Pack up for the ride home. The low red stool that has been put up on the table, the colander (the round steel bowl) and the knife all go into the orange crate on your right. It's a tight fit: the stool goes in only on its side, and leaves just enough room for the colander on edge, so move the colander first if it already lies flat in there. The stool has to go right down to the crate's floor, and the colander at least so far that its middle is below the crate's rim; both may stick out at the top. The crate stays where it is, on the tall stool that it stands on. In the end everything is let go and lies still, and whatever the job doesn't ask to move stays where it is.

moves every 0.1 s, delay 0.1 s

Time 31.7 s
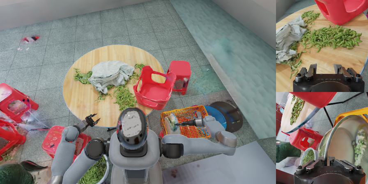C557 R581835375417555510553574541011e631730305 L414790378538562569563537432043e384739235

R493532497e494527499
R494520500
R496513499
R498506499
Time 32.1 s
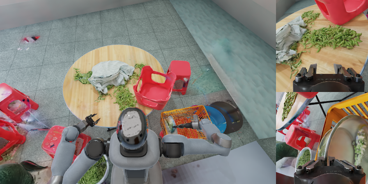C557 R579847374417555510554573541011e629739305 L414790378538562569563537432043e384739235

R499503499
R499502499
R499502499
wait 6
R500500500500500500535
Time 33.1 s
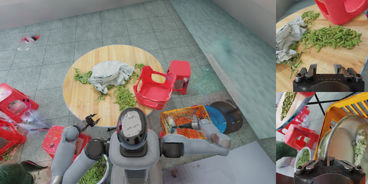C557 R578848374417556510554573541011e629740306 L414790378538562569563537432043e384739235

R500500500500500500535
R500500500500500500529
R500500500500500500511
hold
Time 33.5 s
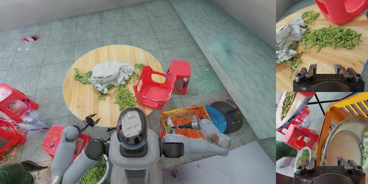C557 R578848374417556510554573541044e629740306 L414790378538562569563537432043e384739235

hold
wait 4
R508494499
R516489498
R529483498
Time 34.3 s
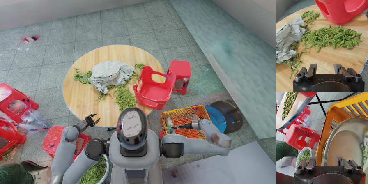C557 R580847373417555510554574541045e629739305 L414790378538562569563537432043e384739235

R535478497
R537466498
R533457499
R519445504505499496500
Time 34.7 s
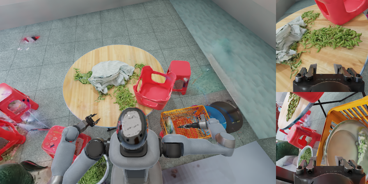C557 R593835371417555510554574541045e631730303 L414790378538562569563537432043e384739235

R505438507509498494500
R488440511516494489500
R476448513522492484500
R467450514525490482500
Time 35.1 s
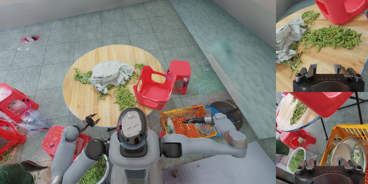C557 R596812376425564518562556556045e631705298 L414790378538562569563537432043e384739235

R466453513525490482500e479428487
R465455513526490482500e476437486
R467457512525490482500
R466457513524489482500
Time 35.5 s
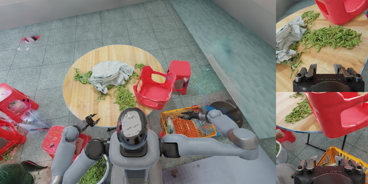C557 R585794384442572537562511577045e624678291 L414790378538562569563538432043e384739235

R468457514524488482500
R467458515523486481500
R469461516522485480500
R470464516521483479500
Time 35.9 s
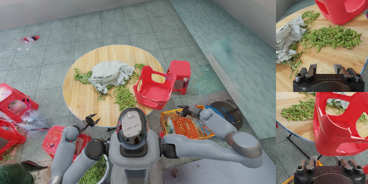C557 R574777390454571553544466583045e615666282 L414790378538562569563538432043e384739235

R472468515519482478500
R474471514516481478500
R475474513514481478500
R480480512512484481500
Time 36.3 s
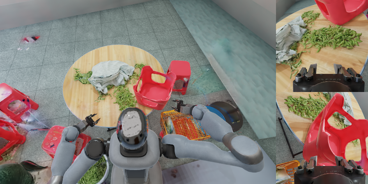C557 R564765396461570560506436577045e612662278 L414790378538562569563538432043e384739235

R484486509509486484500
R488491506506488487500e497493507
R490492505505490488500e497493507
R489492506506487485500
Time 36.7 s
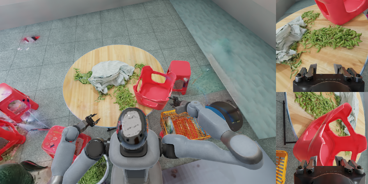C557 R558759400464570562476429566045e611661280 L414790378538562569563538432043e384739235

R486491508508483482500
R483492510509479480500
R482494510509476479500
R483496509509475480500
